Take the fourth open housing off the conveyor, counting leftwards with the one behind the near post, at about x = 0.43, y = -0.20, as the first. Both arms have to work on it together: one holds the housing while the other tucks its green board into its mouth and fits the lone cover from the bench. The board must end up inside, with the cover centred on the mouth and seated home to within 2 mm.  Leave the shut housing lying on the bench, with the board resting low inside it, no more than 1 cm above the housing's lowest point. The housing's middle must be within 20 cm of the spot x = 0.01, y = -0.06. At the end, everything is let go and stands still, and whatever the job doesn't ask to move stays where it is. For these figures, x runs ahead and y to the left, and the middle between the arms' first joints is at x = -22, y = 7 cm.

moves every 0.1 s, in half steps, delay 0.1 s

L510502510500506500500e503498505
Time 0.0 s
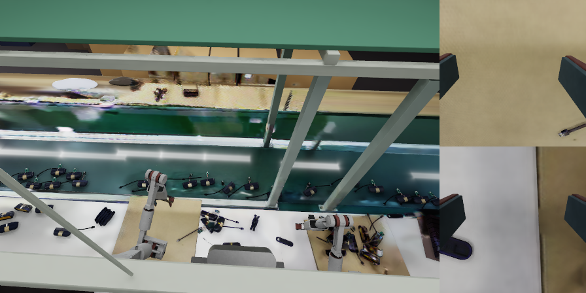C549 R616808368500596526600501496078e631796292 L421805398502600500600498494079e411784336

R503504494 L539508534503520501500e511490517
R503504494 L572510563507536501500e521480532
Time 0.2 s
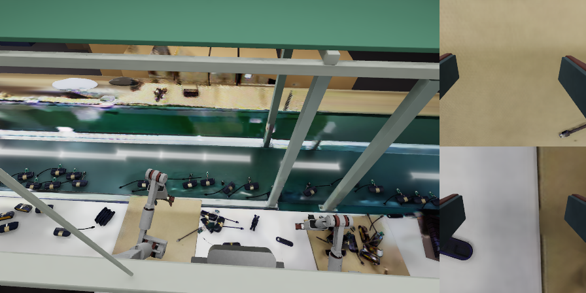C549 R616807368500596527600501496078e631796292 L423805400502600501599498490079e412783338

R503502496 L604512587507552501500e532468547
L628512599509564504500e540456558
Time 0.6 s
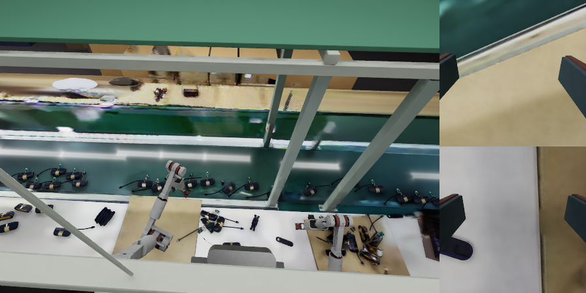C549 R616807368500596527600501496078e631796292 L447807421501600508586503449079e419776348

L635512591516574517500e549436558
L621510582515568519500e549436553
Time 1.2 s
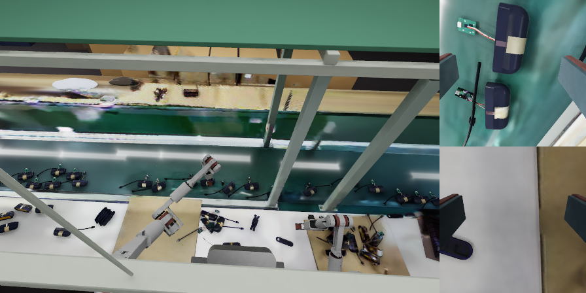C549 R616808368500596526600501496078e631796292 L483808448495597526528526408079e432757364

L510506506502508504500e506492503
L502506499
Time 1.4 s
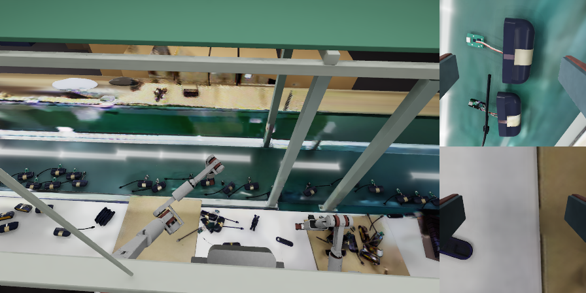C549 R616808368500596526600501496078e631796292 L485808450494596528522529407079e434755365

L501506497
L501506497
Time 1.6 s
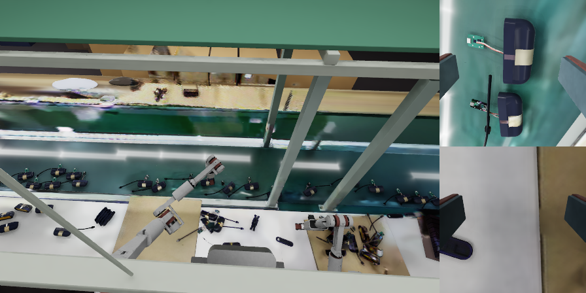C549 R616808368500596526600501496078e631796292 L485808450494596528521529407079e434755365

L501506497
L501504497
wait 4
L484540504e489516492
L452612508500504500500e462544475
L441626500e455548472
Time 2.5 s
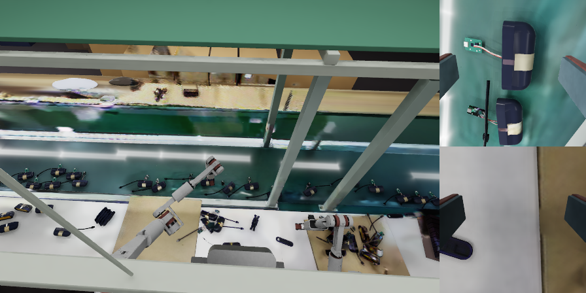C549 R616808368500596526600501496078e631796292 L484815451495596529520529407079e432757363

L465564494e478524485
L493512499
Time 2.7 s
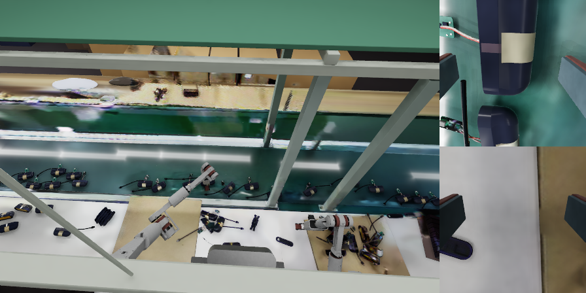C549 R616808368500596526600501496078e631796292 L477827450494596527520528406079e428762361

hold
hold
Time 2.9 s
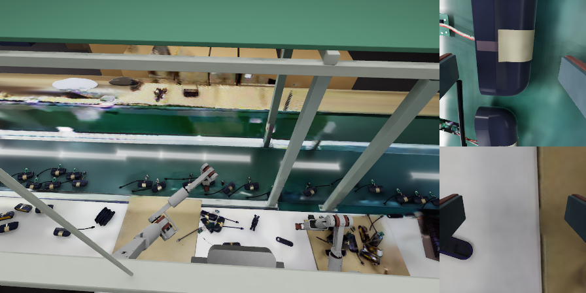C549 R616808368500596526600501496078e631796292 L477828450494596528520528406079e427762360

hold
hold
L497500504500502500460
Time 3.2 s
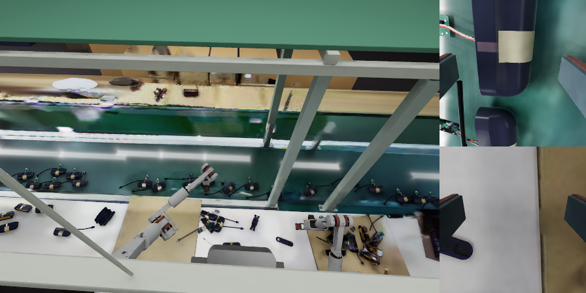C549 R616808368500596526600501496078e631796292 L477828450494596528520528406079e427762360

L498498505500502500460
L499498503500500500460
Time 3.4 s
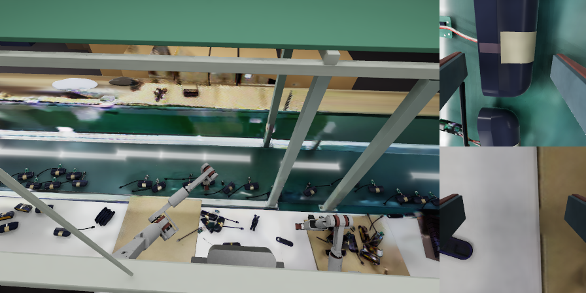C549 R616808368500596526600501496078e631796292 L477828451495596528519528406059e427762361

L500500500500500500460
L500500500500500500460
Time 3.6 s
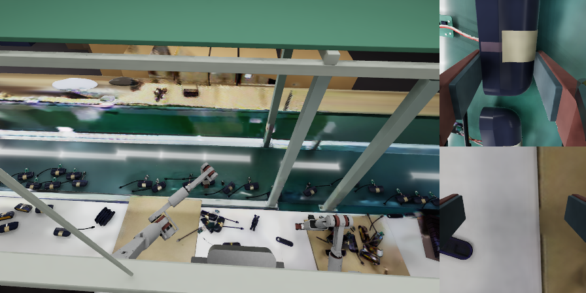C549 R616808368500596526600501496078e631796292 L477828451494596528519528406042e427762361

L500500500500500500460
L500498500500500500460
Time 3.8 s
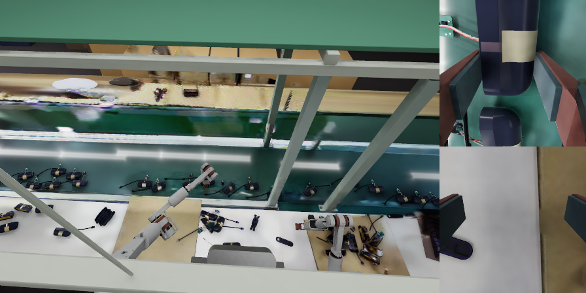C549 R616808368500596526600501496078e631796292 L477828451494596528519528406041e427762361

hold
L500486500
L498472501
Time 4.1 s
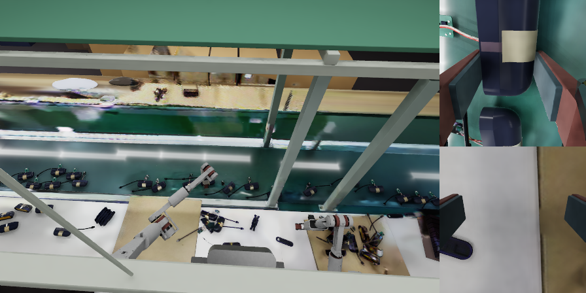C549 R616808368500596526600501496078e631796292 L477827451494596528519528406042e427762361

L503446494
L508426485
